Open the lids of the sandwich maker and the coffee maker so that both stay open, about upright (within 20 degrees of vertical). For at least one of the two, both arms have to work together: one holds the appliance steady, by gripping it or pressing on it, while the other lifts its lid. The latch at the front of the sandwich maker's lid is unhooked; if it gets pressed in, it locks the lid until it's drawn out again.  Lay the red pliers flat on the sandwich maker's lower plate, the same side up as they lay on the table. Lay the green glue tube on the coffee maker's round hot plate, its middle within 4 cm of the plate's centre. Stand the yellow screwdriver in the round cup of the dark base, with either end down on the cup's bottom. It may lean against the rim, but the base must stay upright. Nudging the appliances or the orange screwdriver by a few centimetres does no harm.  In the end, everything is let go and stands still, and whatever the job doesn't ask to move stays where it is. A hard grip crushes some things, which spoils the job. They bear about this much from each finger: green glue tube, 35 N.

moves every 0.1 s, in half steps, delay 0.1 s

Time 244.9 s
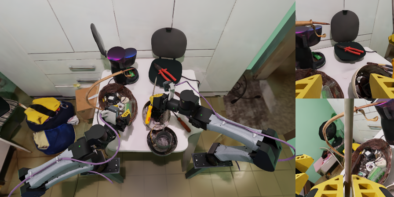C557 R502665355413515546547551572006 L468666346537507593593496463051

R522518418543480454495 L437432566499474508500
R522520420542480456495 L451448550499480506500
R522518418544478460495 L458458538502482504500
R521516424539478466495 L476474522502490504500
R519516429537480471495 L483484512502492502500
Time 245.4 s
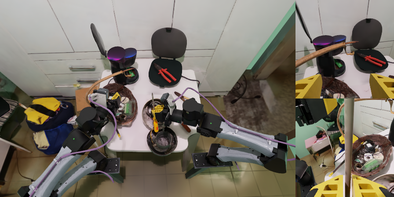C557 R504667338410524537542520589006 L457654357522508597598498478051

R515516445528484477495 L485490509502492502500
R514514457522488482495 L485490509502492502500
R512514477513494487495 L483488508502490500500
R513510489509498491495 L483488508502490500500
R513506495505500494495 L483490508502490500500
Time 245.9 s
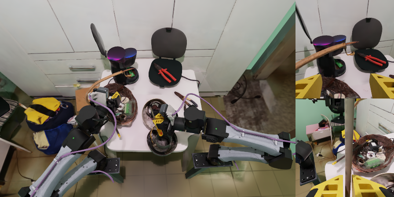C557 R505668328409528531533503594006 L457653357522508597597499478051

R511506495 L487494505502492500500
R511504495 L492496503
R511504495 L494496501
R509504495 L494496501
R504506496 L496496502
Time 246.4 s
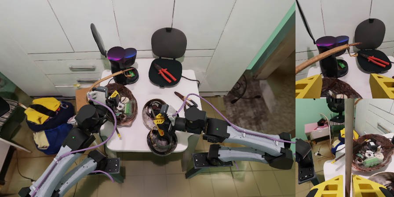C557 R506668328410529532534502594006 L456653358520508598598500480051

R500508498 L498496500
R500508500
R500506500
R500504500
R500504500
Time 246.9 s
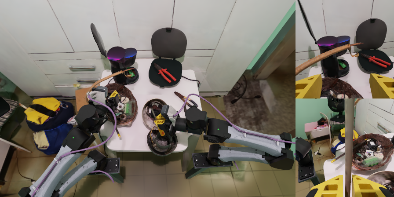C557 R506668328410529531533501594006 L455653358519508598598500481051

R498504500
R500504500
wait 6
R496512502503500508495
R494518501506500517495
R496534502506500519495
R496528502508500523495
R496528500508500523495
R498534500508500521495
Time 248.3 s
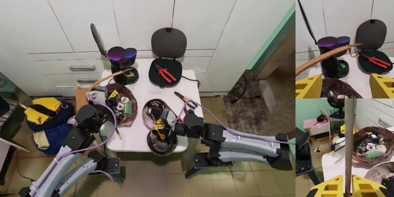C557 R507682327410530531533501594006 L455653358519508598598500481051

R496530500506500517495
R494524501505500515495
R485504505505500513495
R479498506505500511495
R477502508503500506495
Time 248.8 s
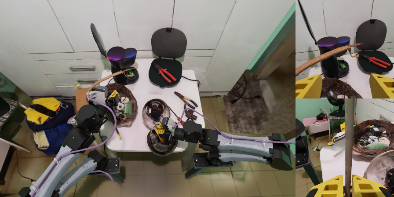C557 R508694327410529531533501594006 L455653358519508598598500481051

R479510506502500502495
R485504505
R492500503
R496500504
R496500502
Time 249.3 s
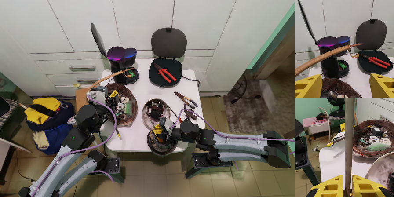C557 R505695328409528531533501594006 L455653358519508598598500481051

R496500502500500502530
R496500502500500502530
R496500502500500502520
hold
hold
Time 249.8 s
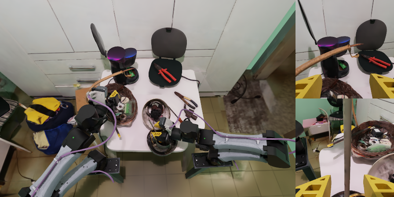C557 R505695328409527532533501594034 L455653358519508598598500481051

hold
R523508490497498490500
R544518478494496481500
R562504466492488481500
R566494458492482481500
